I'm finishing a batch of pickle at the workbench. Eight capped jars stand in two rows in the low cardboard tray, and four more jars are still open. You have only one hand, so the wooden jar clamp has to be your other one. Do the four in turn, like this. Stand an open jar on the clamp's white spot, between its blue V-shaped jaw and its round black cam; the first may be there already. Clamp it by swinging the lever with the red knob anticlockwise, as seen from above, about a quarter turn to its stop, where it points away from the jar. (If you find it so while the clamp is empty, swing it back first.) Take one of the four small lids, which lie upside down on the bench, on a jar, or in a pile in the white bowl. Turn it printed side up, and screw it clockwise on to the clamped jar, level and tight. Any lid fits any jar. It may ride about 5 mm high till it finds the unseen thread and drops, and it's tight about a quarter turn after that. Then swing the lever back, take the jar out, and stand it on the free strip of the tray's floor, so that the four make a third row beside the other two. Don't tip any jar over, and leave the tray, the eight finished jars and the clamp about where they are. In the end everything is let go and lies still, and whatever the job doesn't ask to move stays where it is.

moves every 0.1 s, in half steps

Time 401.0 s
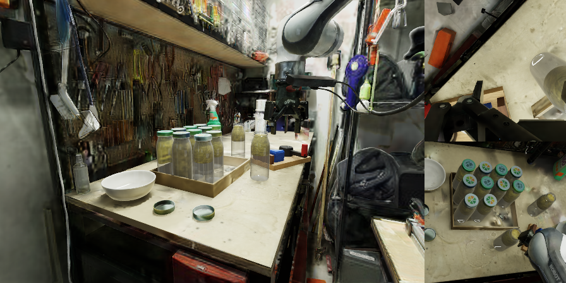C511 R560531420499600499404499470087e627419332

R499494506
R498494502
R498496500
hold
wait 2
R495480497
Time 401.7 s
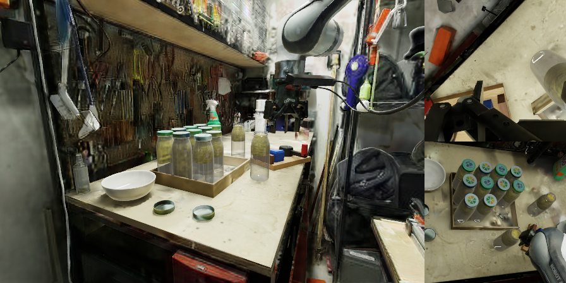C511 R559530421499600500405499470087e627419332

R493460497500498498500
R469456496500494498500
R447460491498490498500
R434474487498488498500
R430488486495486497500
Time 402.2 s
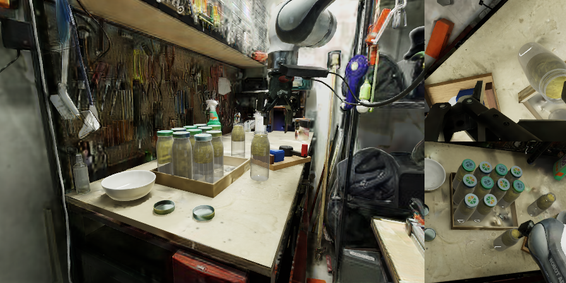C511 R552523421499600502406500465087e626419332

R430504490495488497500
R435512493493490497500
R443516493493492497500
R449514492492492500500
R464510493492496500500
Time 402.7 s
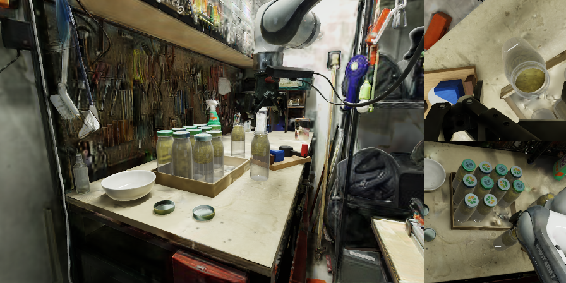C511 R543524421501600503409502459087e620419335

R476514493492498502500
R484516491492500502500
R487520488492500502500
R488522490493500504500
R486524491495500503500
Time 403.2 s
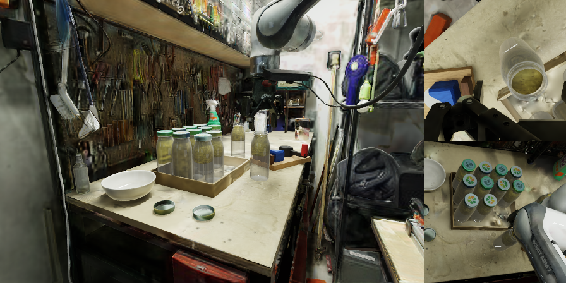C511 R542526421502600502409503458087e618420336

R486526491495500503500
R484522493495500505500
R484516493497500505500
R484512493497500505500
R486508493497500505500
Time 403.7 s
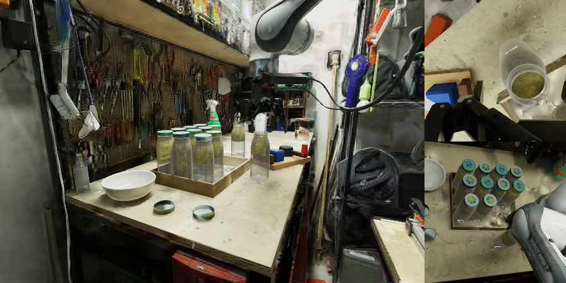C511 R541529421503600501410503457087e616420337

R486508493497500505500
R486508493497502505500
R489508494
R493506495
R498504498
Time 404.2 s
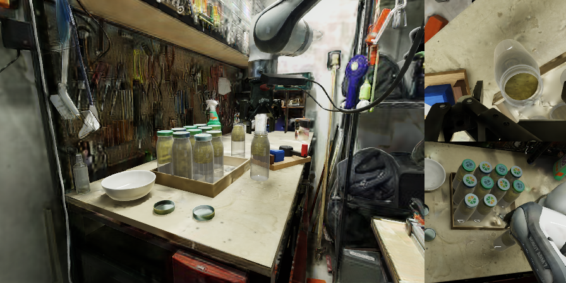C511 R540529420501600500409501458087e616420337

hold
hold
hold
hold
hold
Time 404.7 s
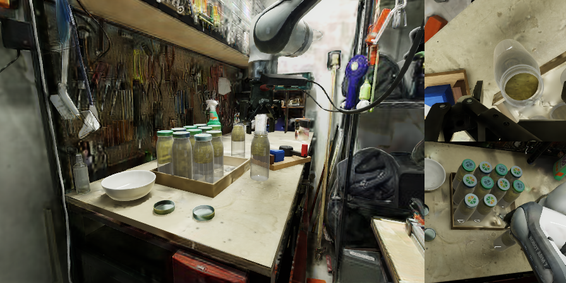C511 R540530420501600500409500458087e616420338

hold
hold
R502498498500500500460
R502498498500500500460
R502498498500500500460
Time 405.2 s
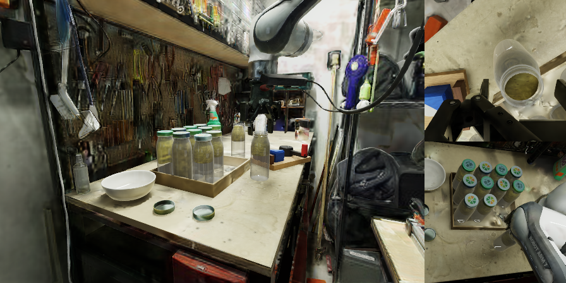C511 R539530420501600500409500458071e616420338

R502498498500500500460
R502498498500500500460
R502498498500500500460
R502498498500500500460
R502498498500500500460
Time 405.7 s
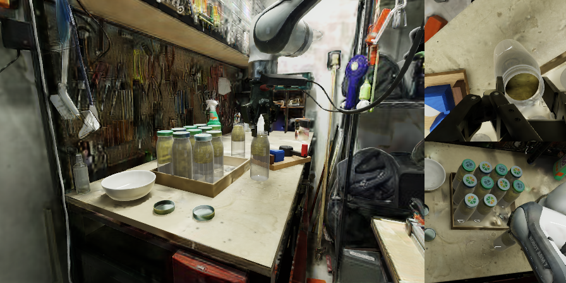C511 R539530420501600500409500458046e616420338

R502498498500500500460
R502498498500500500460
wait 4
R502452500
R502406500500498500490
R508380509
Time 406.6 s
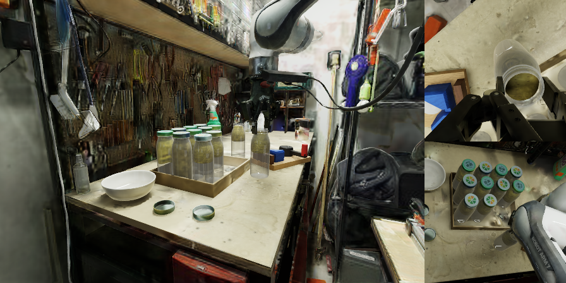C511 R540525419500600500409500458046e617420337

R512368518500496500490
R525388540
R537414558501494496490
R549448576501494494490
R553470589501494494490
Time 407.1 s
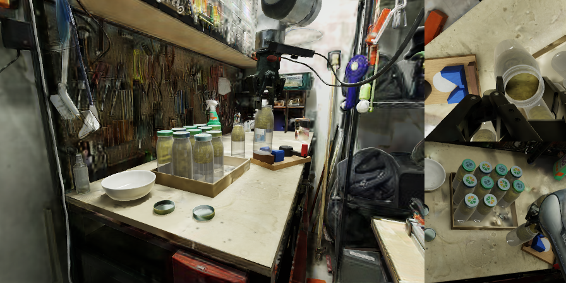C511 R544508425497600500411497455046e622419334

R549484588498494492490
R548490592498494492490
R544492595498494492490
R543492599499494494490
R528494576497496495490
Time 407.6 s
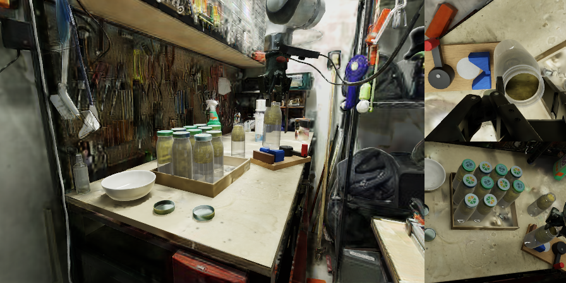C511 R555507439498600501412499452046e620420338

R529492578497496495490
R531492581497496495490
R537492588497496495490
R530492575497496496490
R527498572497496496490
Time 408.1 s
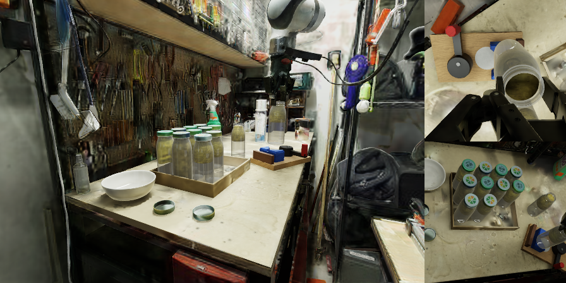C511 R563506451498600501413499450046e617421343

R522500565497496496490
R519502561497496495490
R518502557497496495490
R515502552497498495490
R509500543
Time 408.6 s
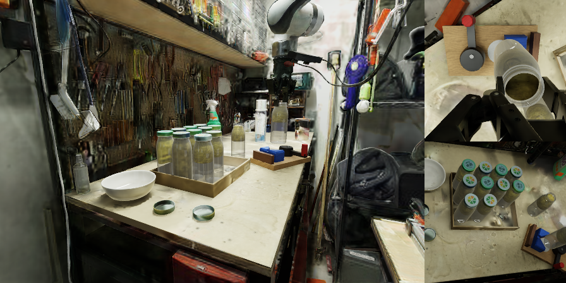C511 R567507458499600501414500448046e614423347

R505504536
R502506530
R503510526
R503514526497498496490
R504514528
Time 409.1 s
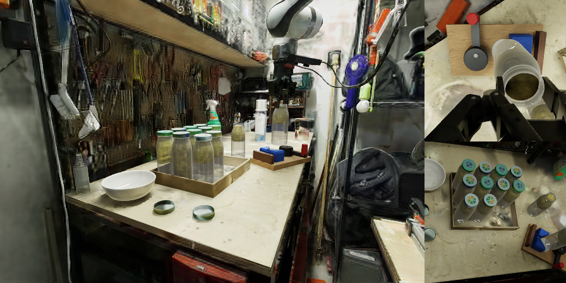C511 R568509460500600500415500448046e612424349

R501510526
R499504525
R497500525
R495498524
R495498524
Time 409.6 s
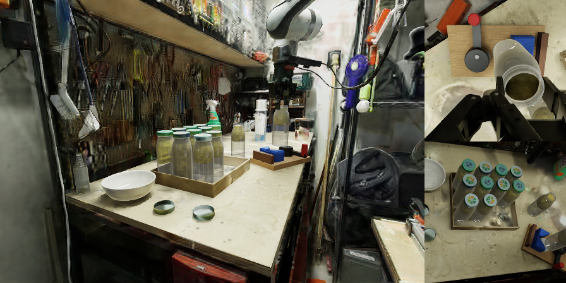C511 R569510461500600500415500447046e612424350

R495498524
R496500521
R497500515
R499500504
hold
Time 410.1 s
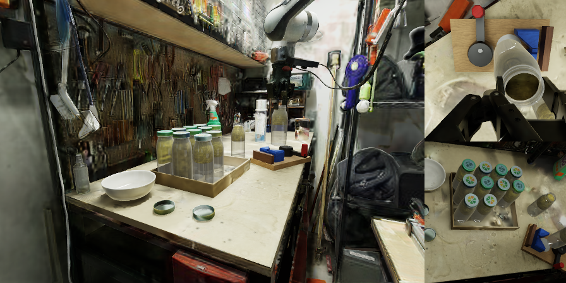C511 R568510464501600500415501447046e610425352

R499498494
R499496494
R501498494
R501498496
R501500496
R501500496
R501500496
R501500496
R501522496
R501542496
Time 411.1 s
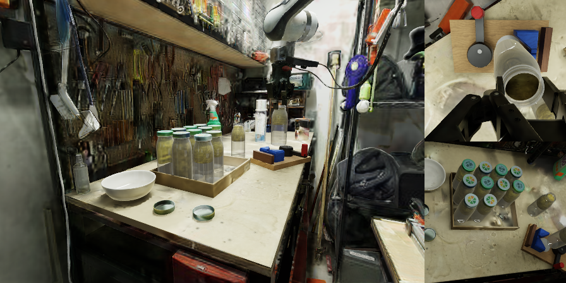C511 R568511464501600499415501447046e609426353

R501556496
R498550500
R497548507
R498542509
R497542507
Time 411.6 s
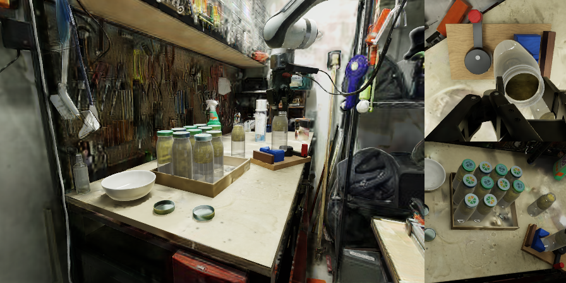C511 R569517463501600498415500448046e609426353

R497542505
R497540505
R495538505
R495534505
R497534505
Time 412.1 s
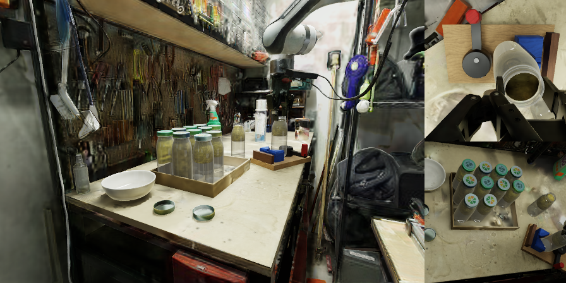C511 R569521463501600498415500448046e608426354

R497528507
R497522507
R497516507
R497514507
R497514507
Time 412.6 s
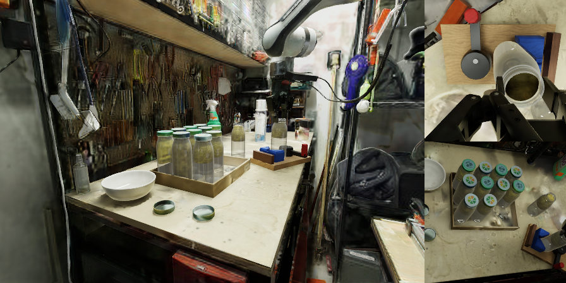C511 R568523463501600498415500448046e608427354

R499512506
R499508504
R500504502
R500504502
hold
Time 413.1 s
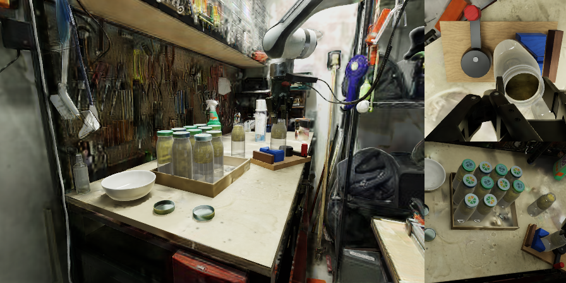C511 R568524464500600500415500447046e608427354

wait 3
R502504498
R502504498
R502504498
R502504498
R502502498498500500518
R502502498498500500518
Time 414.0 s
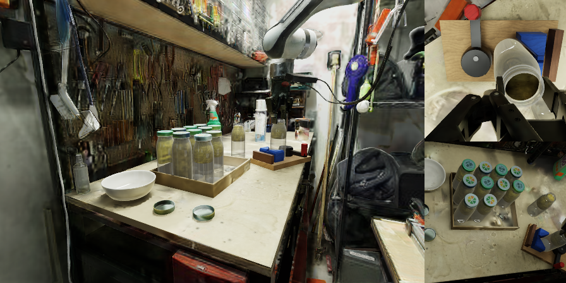C511 R568524464500600500415500447049e608427354

R502502498498500500518
R500498500500500500512
R502458502
R505422503
R522414495
